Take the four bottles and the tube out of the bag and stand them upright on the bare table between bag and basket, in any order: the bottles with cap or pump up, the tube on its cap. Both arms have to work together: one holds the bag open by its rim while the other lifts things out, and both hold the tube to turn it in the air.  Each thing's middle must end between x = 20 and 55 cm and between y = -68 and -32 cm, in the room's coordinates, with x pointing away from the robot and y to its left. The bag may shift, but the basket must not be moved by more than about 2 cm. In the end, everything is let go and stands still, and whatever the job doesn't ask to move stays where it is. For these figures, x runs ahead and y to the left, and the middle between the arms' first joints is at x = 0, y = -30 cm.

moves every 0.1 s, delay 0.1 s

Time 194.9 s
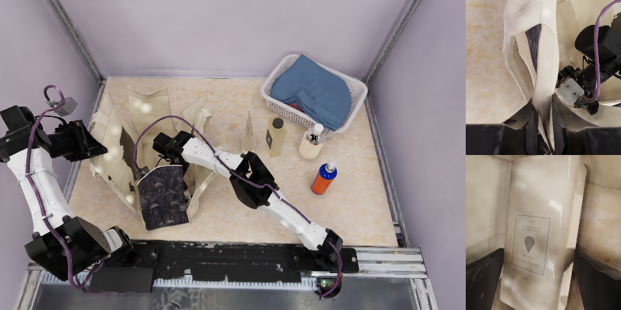C562 R444735329456561435458550576082 L405678356533568566591459496013

R485497533514502511490
R485497533514502511490
R485497533514502511490
R485497533514502511490
R500500500500500500490
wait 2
R500500505
R500490505
R500480506
R499470506
R499461507
R498455507
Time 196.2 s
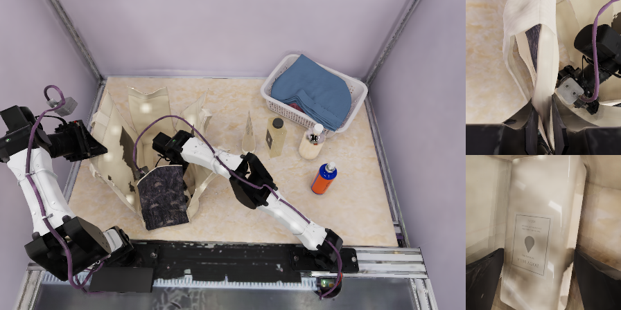C562 R444735329457561434458551575082 L405678356533568566591459496013

R497449509502501503490
R497450509503502508490
R496452512504502513490
R493454517505502518490
R490456522505502521490
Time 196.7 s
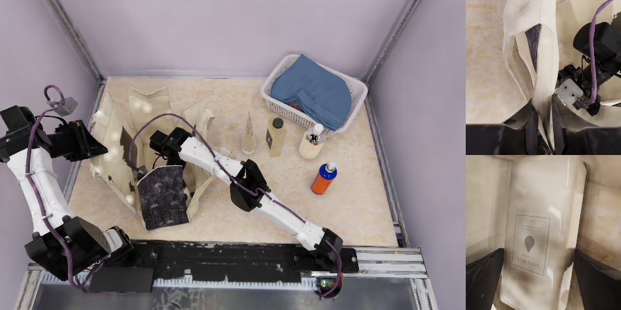C562 R444733330460564435459551576082 L405678356534567566591459496013

R489460524505502521490
R489464525504503521490
R488464526504504520490
R488463526504505519490
R487464527505505520490
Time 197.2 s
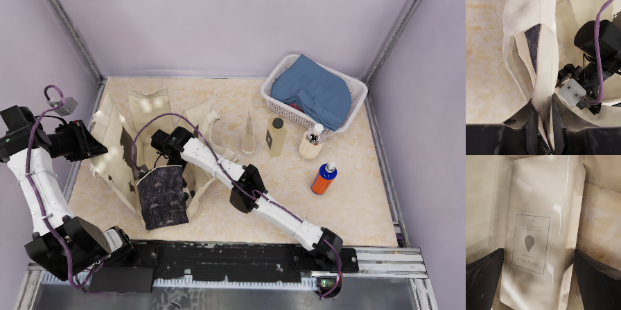C562 R444733330458563434455549575082 L405677356534567566591459495013

R487466530506505521490
R486468532507505521490
R485468533507505521490
R486467532508505520490
R486466531508506520490
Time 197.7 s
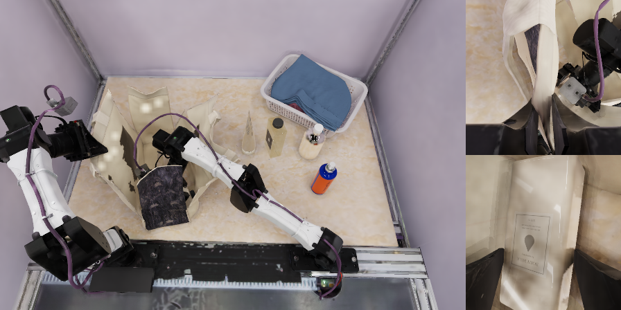C562 R444734331457560433453548574082 L405677356534567566591459495013

R487465531508506519490
R487465531508506519490
R487465531508506518490
R487466529507506518490
R488469525507506516490 L500501498
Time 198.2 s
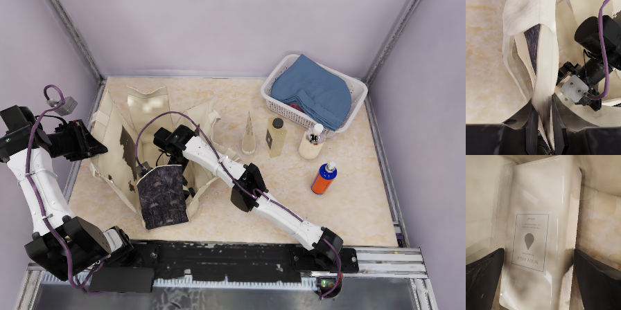C562 R443733333454559433451547574082 L405677356534567566591459496013

R488473519508504514490 L500502498
R488476514510503511490 L499502498
R488478510510502510490 L499503497
R490480502509501508490 L500503497
R493482494506500505490 L500502497
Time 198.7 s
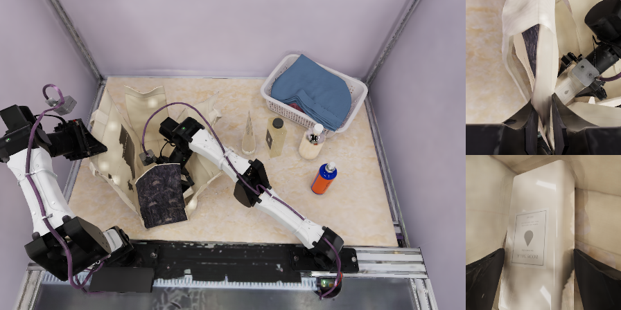C562 R442730341446556437452541577081 L404677357533567567591459496013

R493483491504499505490 L500502497
R494483490504499504490 L501502497
R495484489503499504490 L501502498
R497485489501499504490 L501502498
R498486489500499503490 L500502498
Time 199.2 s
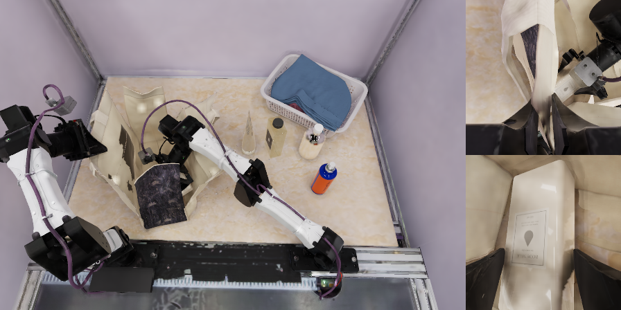C562 R441729343445558441452536580080 L404677356533567566591459496013

R499487489499500503490
R501488490498500503490
R501489491498500503490
R501489492498500502490
R502490493498500502490
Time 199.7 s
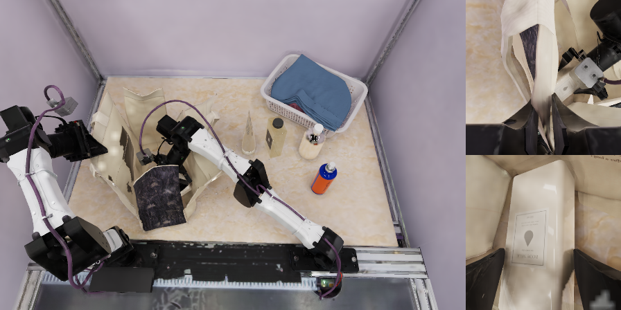C562 R440729342445559441451534580080 L405678356534568566591459496013

R501490494498501503490
R501491495499501503490
R500491497499501504490
R499491499500501504490
R498491501500501505490
